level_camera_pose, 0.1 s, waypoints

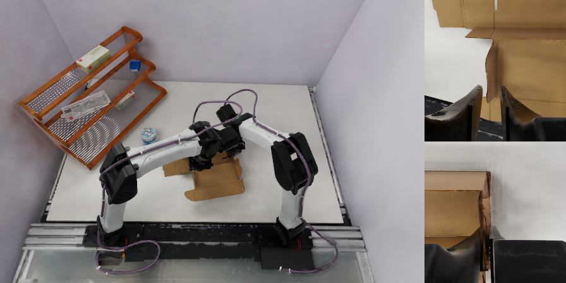R 120 933 509, -4 97 24, 98 -1 21, 7. L -21 836 400, -21 91 35, 97 16 18, 21. Camera 969, 4 85 52, 100 -5 0
R530733377496597524598499521007 L495709350479591535597516518021

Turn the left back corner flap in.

R530733377495597524598500520000 L485709345497592540598495520022
